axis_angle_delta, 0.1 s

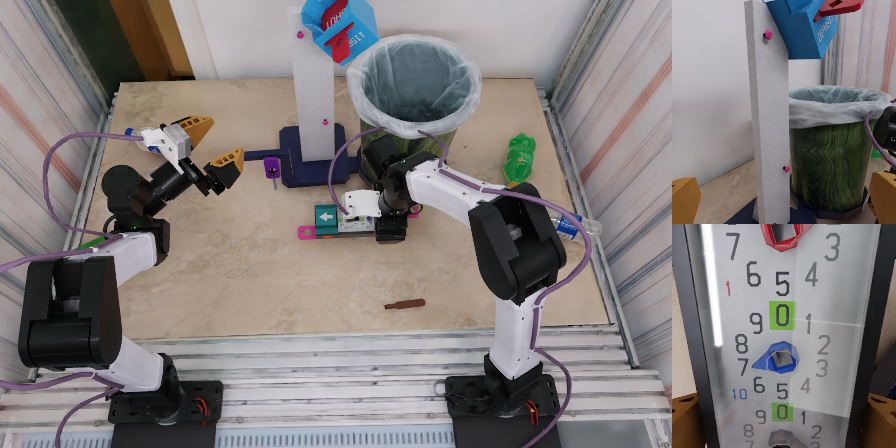R 360 -112 53, 21 10 -97, 98 3 22, 68. L 387 185 292, 65 -75 16, -76 -65 1, 81. Camera -168 -5 967, 49 0 -87, -2 -100 -1

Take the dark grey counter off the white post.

right position: -2.3 -0.4 -1.9; rotation: -0.10 0.99 0.08 6.3; gripper: 2.7
left position: 0.0 0.0 0.0; rotation: -0.04 -0.85 0.53 0.1; gripper: 8.1
